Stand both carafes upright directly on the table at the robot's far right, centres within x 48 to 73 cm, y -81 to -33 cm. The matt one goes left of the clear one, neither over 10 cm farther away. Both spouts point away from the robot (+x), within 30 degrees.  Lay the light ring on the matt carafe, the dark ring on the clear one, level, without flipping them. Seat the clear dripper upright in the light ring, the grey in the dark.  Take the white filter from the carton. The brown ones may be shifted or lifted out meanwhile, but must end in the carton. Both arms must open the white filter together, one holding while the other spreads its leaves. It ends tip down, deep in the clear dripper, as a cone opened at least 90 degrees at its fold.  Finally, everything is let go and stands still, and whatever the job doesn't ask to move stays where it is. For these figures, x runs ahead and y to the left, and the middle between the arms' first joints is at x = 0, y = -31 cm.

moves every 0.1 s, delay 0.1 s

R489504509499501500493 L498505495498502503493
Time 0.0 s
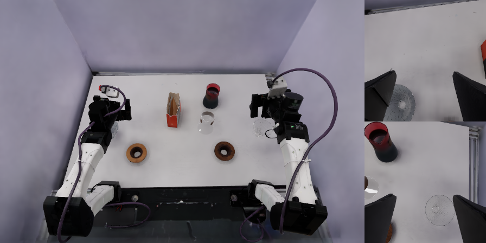C559 R585669375491544589599492513084 L433681382507531595600504491084

R478509518498501500493 L497510490497503507493
R470513526497502500484 L495515485495505510484
R469511531498504500488 L494517481495506512488
R473506533500507500492 L493516481494507513492
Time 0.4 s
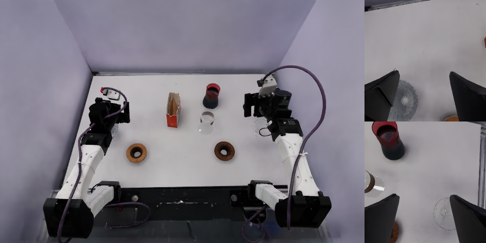C559 R575677380488551585598493518068 L432685379507535593599511489066

R484494526503508501500 L496512486496507511500
R484489529505508501488 L497513486495508511488
R482490531505508501488 L497515485495508511488
R474494535504508501492 L496518482494509512491
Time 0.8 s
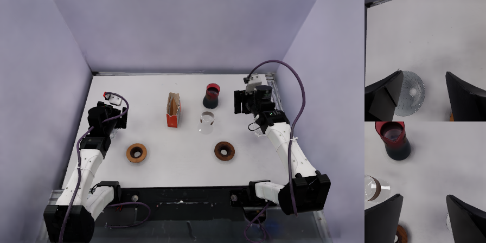C559 R568680386492554584599493514056 L430689375507541591597520484055

R477496528503506501500 L498514485495508510500
R479496528503506502489 L498514485495508510488
R479493530504507502489 L498515484494508511488
R472494535504507502492 L497519482494509512492
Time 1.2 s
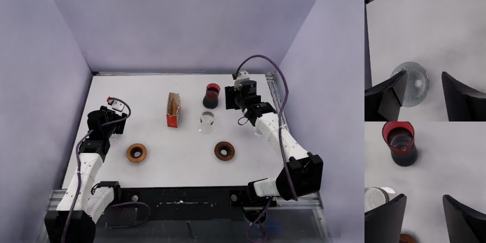C559 R560684393494557582599493513046 L428693370508546589593529477043

R475495528504505502500 L497515485495507510500
R476498527503506502492 L497515485495508510492
R478497528502507502492 L497515485494508511492
R471496535502507502494 L496518482494509512494
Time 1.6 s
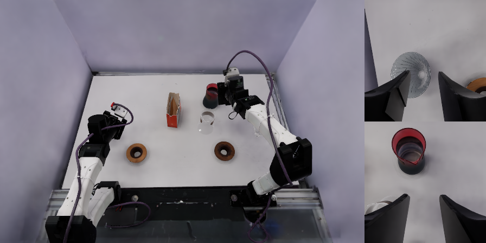C559 R551687401495558581599493511039 L427697365507551586588537471035

R475498526502505501500 L497515485495507510500
R478503522500505501495 L497515485495507510500
R482503519500506501495 L497513487495507509500
R480499523501506501500 L497514487495507509500
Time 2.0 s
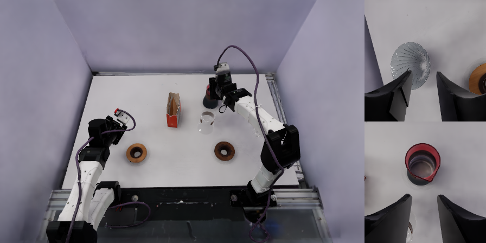C559 R543689409496559580599494509034 L426701361507555583583544464035

R480501520500505501500 L497513488495506508500
R485502514499504500500 L498511490496505507500
R489500512500504500500 L498509492496504505495
R492498510500504500500 L498507493497503505495
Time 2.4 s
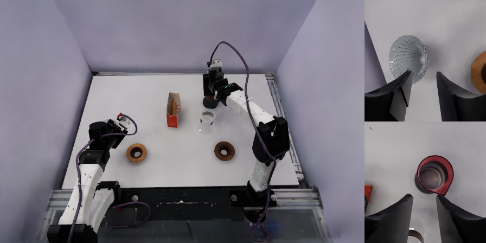C559 R537691414497561579600495508034 L425704358507559581578548459033

R493498509501504500500 L498506494497503504500
R493498508500503500500 L498506494498502504500
R493499507500503500500 L498506494498502503500
R493498508500503500500 L498506494498502503500
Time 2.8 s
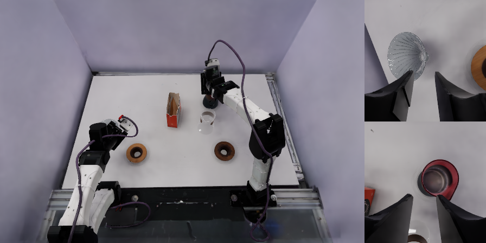C559 R534692416498561579600495507034 L425705357506560580576549457030

R493498507501503500500 L498506495498502503500
R495498505501503499500 L498504496498502503500
R497497504501503499500 L498504497
R499495503501503500500 L498502498
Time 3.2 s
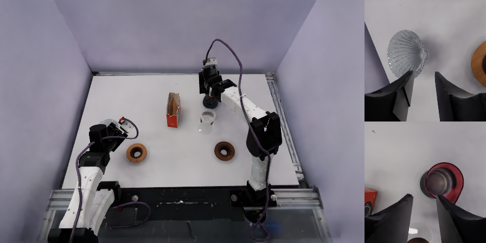C559 R533693417498562578600495507034 L424705356506560580574551456030

R500494503502503500500 L499502498
R500495503502503500500 L499502499
R500495503502502500500 L499502499
R500495502 L499502499
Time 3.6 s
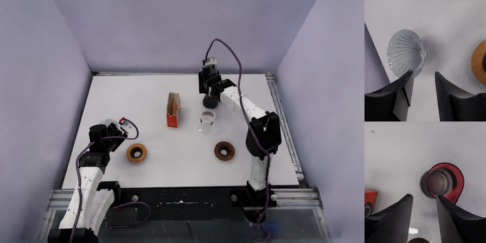C559 R533693417499562579600495505034 L424706356506560579573551455030

R499496502 L499502499
R499498501
hold
hold
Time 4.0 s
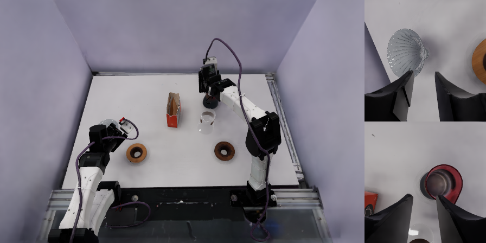C559 R532691418500561579600495504034 L424706355506561579573551455030

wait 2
R502512507498501499500 L499503505505500500500
R503522514497502498500 L498507509509500500500
R504529519496503498500 L497513517512500500500
R506532520495503498500 L497510527515501500500
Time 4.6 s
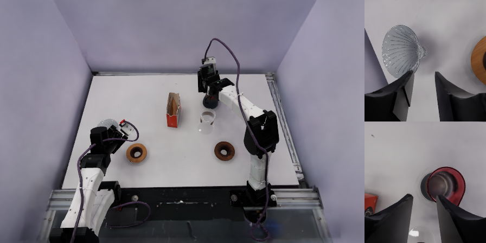C559 R531697421501563578600494504034 L423712355505561579573552456030

R507524518497503499500 L499505533511502499500
R509516517498503499500 L500503535506502499500
R509512514 L501498533503502499500
R507510513 L501495531503502499500
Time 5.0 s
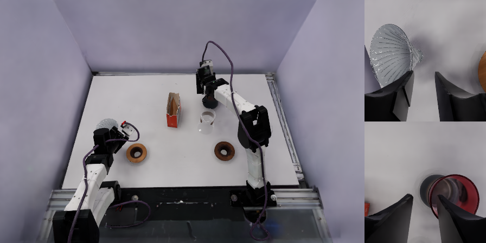C559 R532704426503565576600492503034 L422722360504563577574550455030

R507508508 L501488530505502499500
R506504506 L500483531506502499500
R505499505 L501480527507502499500
R504498504 L502480522508502499500
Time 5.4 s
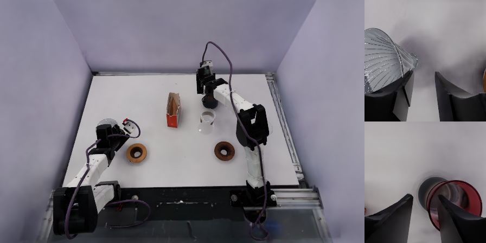C559 R532707427504566575600491502034 L421725363504568574574547452030

R504498504501501500467 L503479518508502499500
R504498504501501500467 L503479517508502499500
R503499503500500500479 L503480516508502499470
R501499501500500500492 L503480516508502499470
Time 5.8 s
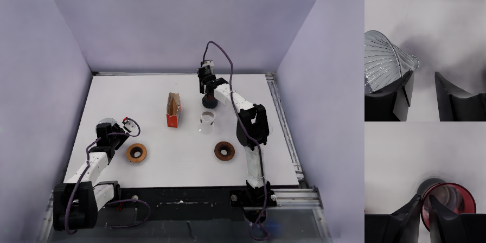C559 R533707427505566575600492501009 L421725364505567574574548453018

R500500501500500500492 L503482514507502500482
R500500500500500500492 L502488510505501500500
R500488500 L502495504
R500477500500499500492
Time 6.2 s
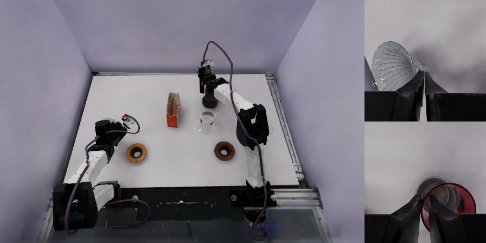C559 R533707428505566575600492501009 L421720368506562579574551455000

R499473498500492500492 L503489499
R499473494501486501492 L503477498
R499481490500481500492 L515472493499502500500
R498481487501478500492 L528474486498504500500
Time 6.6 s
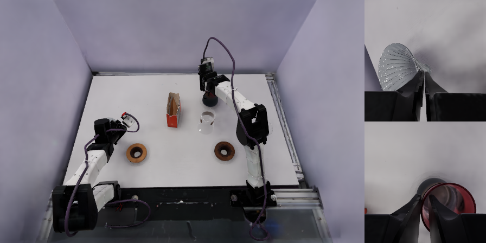C559 R534705428500568573599492508009 L422713370506558581573553456000

R495476489503478501492 L533488478495504500500
R492471491505478502492 L533499473492502500500
R491469493506479503492 L530503473491500501500
R491471492506479503492 L531501474492499501500
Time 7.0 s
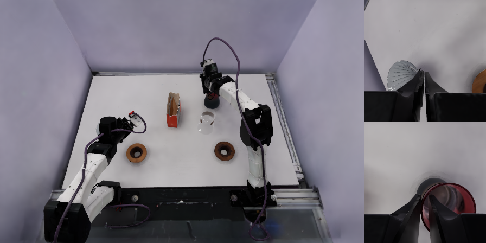C559 R534705425487570570596492525009 L436706366516557580567553449000

R493473493506483502492 L519501479494497501500
R493474493506482502492 L518501480495496501500
R492474492506482502492 L519502480495496502500
R492474491506480503492 L527500479496497502500
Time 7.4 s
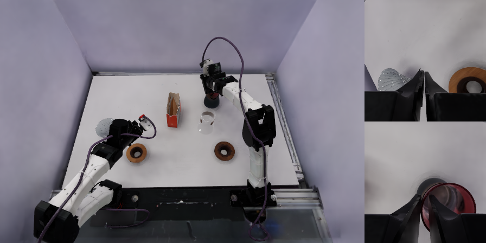C559 R533705424477571567592493538009 L447704361521559578565551444000

R493473492506483503492 L520500483496497502500
R493473492507483503492 L517502484497495502500
R493473491507482503492 L517504484497495503500
R492474489506480503492 L525503482497497504500
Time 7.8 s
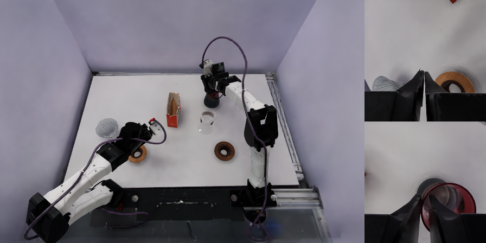C559 R533704423469571564587494550009 L459703356526560576562550440000

R492473491506483503492 L519503485498497503500
R493473490506482503492 L517502488498495503500
R492474488505481503492 L518503487499495503500
R492474487505479503492 L526502485499497503500
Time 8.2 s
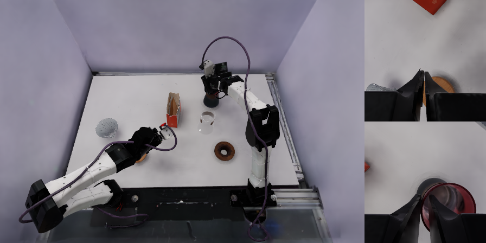C559 R533704423460570559579494561009 L470702352530561574558550436000

R493473488505483503492 L520502487500498503500
R492472488505482503492 L517502489500496503500
R491471488505481503492 L519501489501496503500
R490470488506479504492 L528502487501498503500
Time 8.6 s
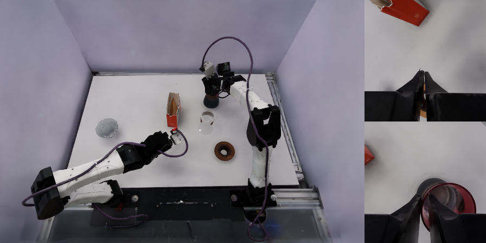C559 R533704420452570553571495570009 L481702347533561572555549432000

R491471490506482504492 L520503489501498503500
R491474489505481504492 L518503490501497503500
R491476488504480503492 L521502491502497502500
R490476488504479504492 L530502489502499502500
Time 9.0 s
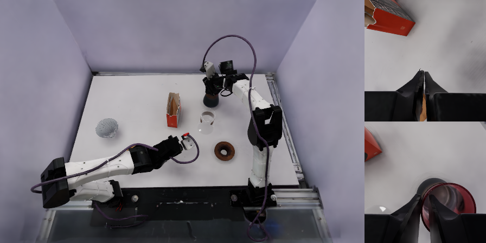C559 R533701419445569548561494579009 L491703343536562569551549429000

R490481489503482504492 L522504490502499502500
R490489487501481503492 L522505492502499502500
R490494486500480503492 L524505492503498501500
R490495485499479503492 L533505490503500500500
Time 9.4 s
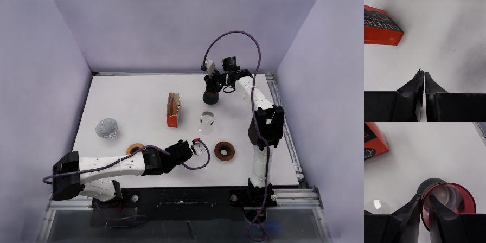C559 R533697419439567542550492586009 L502705338539564567546549426000

R491494486499482503492 L525505492503499500500
R491494485499483503492 L520506494503498500500
R491494485500484504492 L516505496504497500500
R491494485500485504492 L517506496504498500500
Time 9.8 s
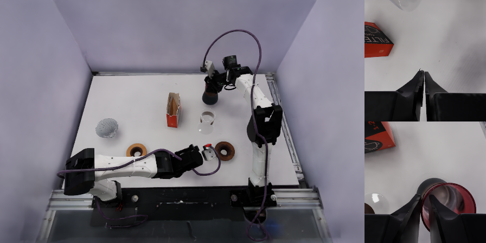C559 R532698417435568534539492592009 L511707335542564565543549424000

R491494487499486504492 L514507496503498501500
R492493489500487504492 L510505499503497500500
R491496489500489505492 L506504501503497500500
R492499488499491505492 L503505501504496500500
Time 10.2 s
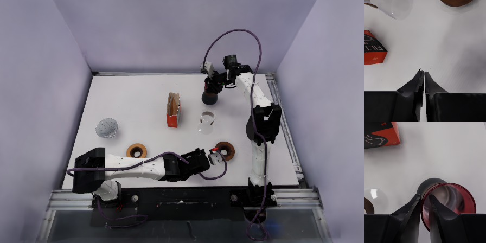C559 R532698417433568529531491595009 L517710333544563564541549423000

R492501488499492505492 L500508501503496501500
R492503488498492505492 L499509501503496501500
R492506488497492504492 L498510502503496501500
R492507488497493504492 L497510502503496501500
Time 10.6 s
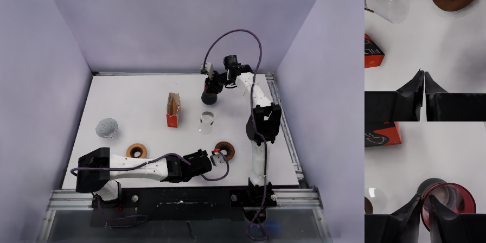C559 R532698417431567528529490595009 L519711332545563564541549423000

R492506487497494504492 L495509501503496502500
R492503487497494505492 L492508501503496503500
R492500488498495505492 L490508502503496503500
R492497489498495505492 L489507503503496503500
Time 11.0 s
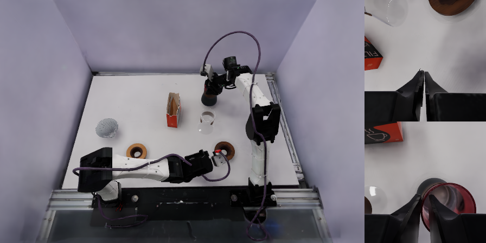C559 R532701416432568526528491596009 L521712332546562564542548423000

R492497490498495505492 L489507503503496504500
R492496490499495505492 L488508502503496504500
R493497490499496505492 L488508502502496504500
R495497492499497504492 L490508501501497504500
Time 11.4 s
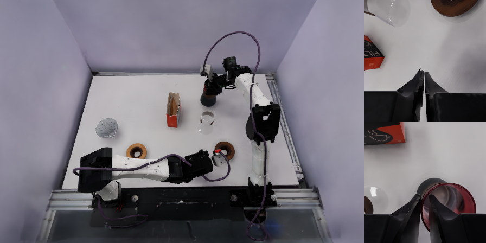C559 R531702415429567523525494597009 L520712332544561566543550425000

R496493496500498502492 L493506501501498503500
R497487500503499502492 L495504500
R499488501503500501492 L496503499
R500488502 L498502499
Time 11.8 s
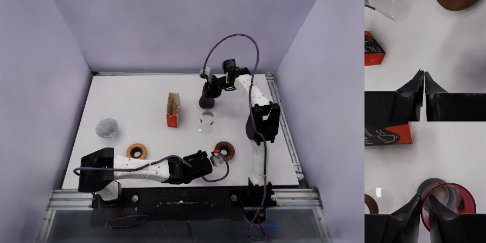C559 R530703413428566520524496597009 L518713333542561567544552426000

R500489502
R500490502
R500492502
R500494502
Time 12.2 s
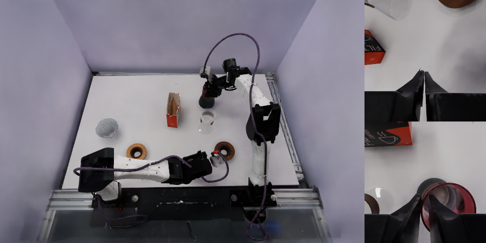C559 R530701413427565521524495597009 L518713333541561567543552426000

R500497502
hold
R500502500
R500503500
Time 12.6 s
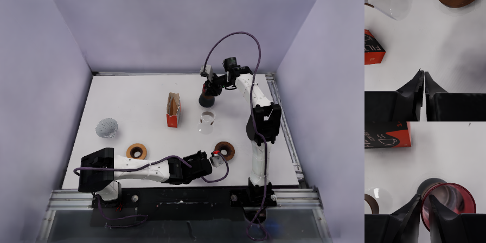C559 R530700414427565522524493597009 L518713333541561567543552426000

R500503500
R500503500
R501503500
R501503500
R501503500
R500509500 L487498505500497499514
R499516501 L473497510501493498507
R499520500 L460496515501489497508
R500522499 L454489519503486494500
R500521500 L453484522504484492500
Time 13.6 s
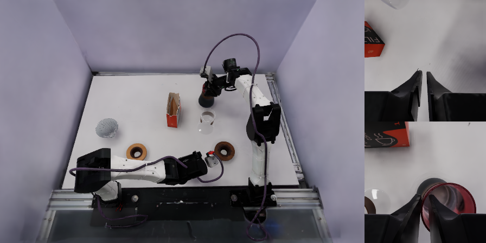C559 R530703414427565523524493597009 L509715334537562569546552428008

R500515501 L465487517504488493500
R501512500 L465489517504488495505
R501510499 L463491517504487495505
R501510498 L456491520504485495500
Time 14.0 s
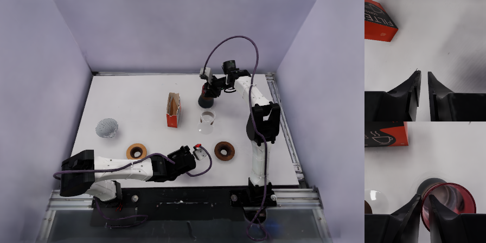C559 R530704415427564523524492597009 L498713339532559574555551435012

R501510498 L464490517504488495500
R501510497497500499518 L464490517504488495505
R502509498498500499518 L461492516504488496505
R501508498498500499516 L454494518504486496500
